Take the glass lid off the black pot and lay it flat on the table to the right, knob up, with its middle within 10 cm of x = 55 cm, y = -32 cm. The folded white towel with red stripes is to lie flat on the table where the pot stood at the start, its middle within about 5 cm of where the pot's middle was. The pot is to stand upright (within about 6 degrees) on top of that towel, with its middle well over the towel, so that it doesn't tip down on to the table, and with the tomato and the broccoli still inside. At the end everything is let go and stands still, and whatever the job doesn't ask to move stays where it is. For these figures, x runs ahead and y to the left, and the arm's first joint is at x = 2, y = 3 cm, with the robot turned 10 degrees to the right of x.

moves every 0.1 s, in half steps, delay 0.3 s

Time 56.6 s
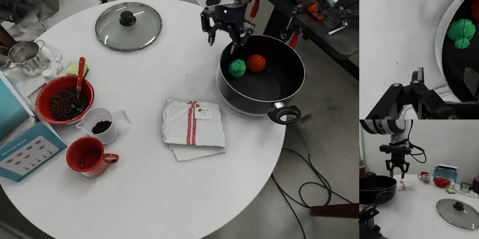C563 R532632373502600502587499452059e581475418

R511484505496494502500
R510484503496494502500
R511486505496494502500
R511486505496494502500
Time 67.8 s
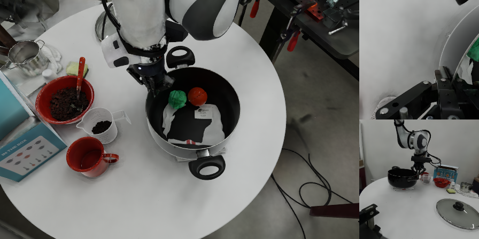C563 R484644344500600500590500457004e559511405

R500506500
R500506502
R500506502
R500506502
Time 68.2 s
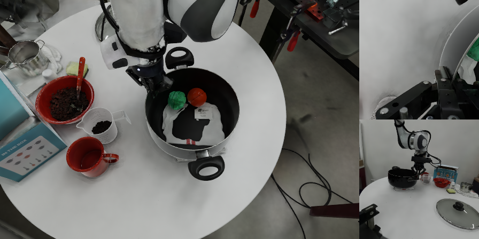C563 R483645343501600500590499457003e558512405

R500506502
R502506502
R502504502
R502504502
R502504502
R502504502
R502504502
R502504502
R502504502
R502504502
R502504502500500500540
R502504502500500500540
R502502502500500500540
R500496500500500500531
R498490500500500500522
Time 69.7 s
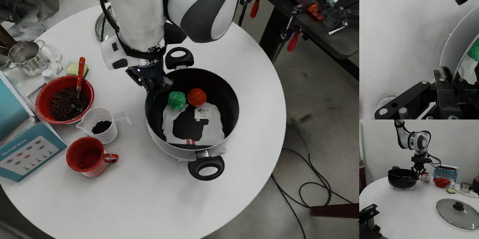C563 R483645343501600500590499457011e558512405

R496488500500500500512
R496488500
R498488500
R498490502
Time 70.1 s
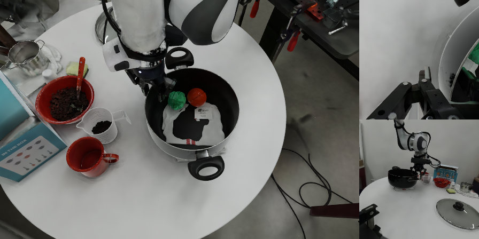C563 R484647343501600500590499457044e558513405

R500492502
R502496504
R504498504
R505500506
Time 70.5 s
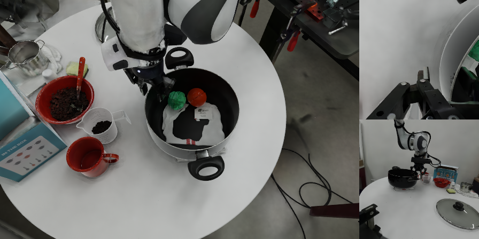C563 R483646343500600500590500457046e558513405

R505500506
R505474506
R504446504
R504402504
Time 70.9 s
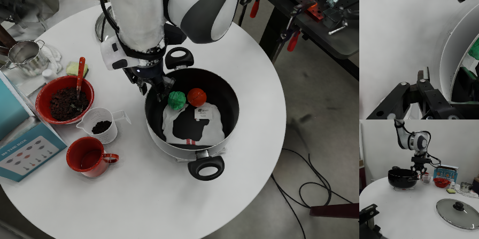C563 R483645343500600500590500457046e558512405

R507368505
R528354521500498500524
R550354539500498498524
R568382551500498498540
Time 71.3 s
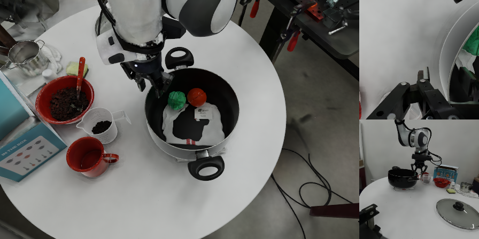C563 R482638343500600500590500457046e560508406

R575408558500498496531
R561446546500498498522
R544474532500498498513
R526494515
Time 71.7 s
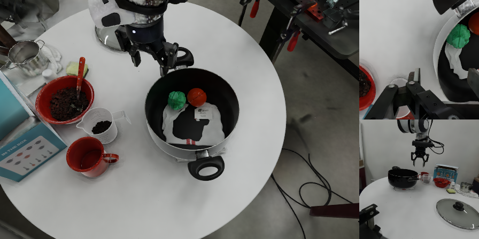C563 R485618346500600501590501456071e566494410

R513502505
R506506499
R502504496
R497500494
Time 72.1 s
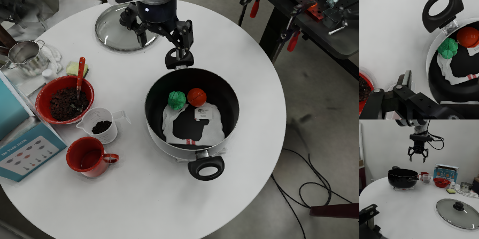C563 R492612351501600502590500456089e571486414

R498500496
R496498498
hold
hold
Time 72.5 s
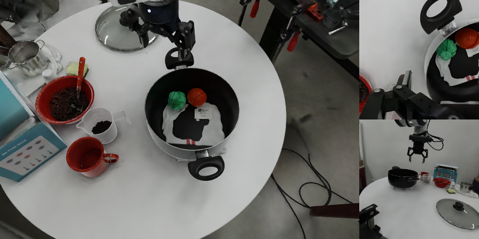C563 R492613351501600501590500457089e571485414

hold
hold
hold
hold
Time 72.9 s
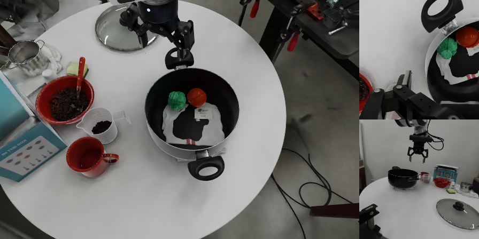C563 R492613351500600500590500457089e570485414

hold
hold
hold
hold
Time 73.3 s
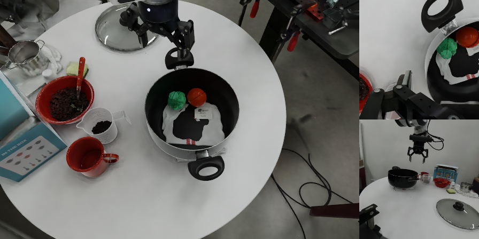C563 R492613351500600500590500457089e570485414

hold
hold
hold
hold
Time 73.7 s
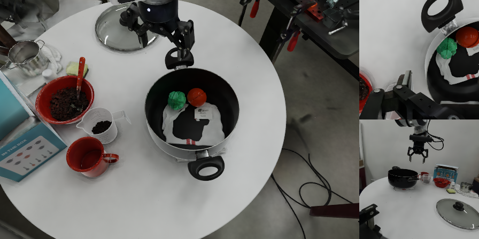C563 R492613351500600500590500457089e570485414

hold
hold
hold
hold
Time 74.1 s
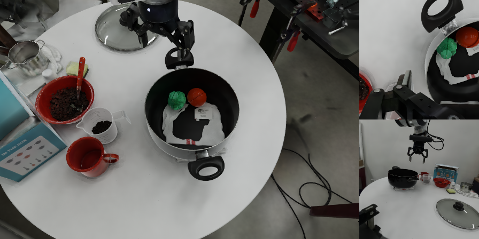C563 R492613351500600500590500457089e570485414

done
